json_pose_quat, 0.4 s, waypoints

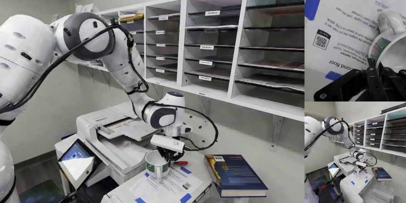R 600 -52 72, -2 5 -100, -29 96 6, 8. Camera 14 -469 632, 71 63 -33, 66 -75 -1
{"arm": {"position": [0.600, -0.052, 0.072], "rotation": [0.005, 0.147, -0.989, -0.028], "gripper": 0.008}}

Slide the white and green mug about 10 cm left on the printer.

{"arm": {"position": [0.596, -0.037, 0.081], "rotation": [0.005, 0.135, -0.991, -0.022], "gripper": 0.000}}
